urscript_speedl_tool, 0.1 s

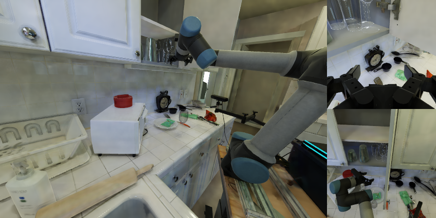R 92 -60 771, -1 41 91, 100 0 2, 83. Camera 429, 2 31 95, 100 -6 0

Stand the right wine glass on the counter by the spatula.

speedl(in_tool([0.227, -0.049, 0.000, 0.02, 0.09, 0.00]), a=5)
rq_move(5)
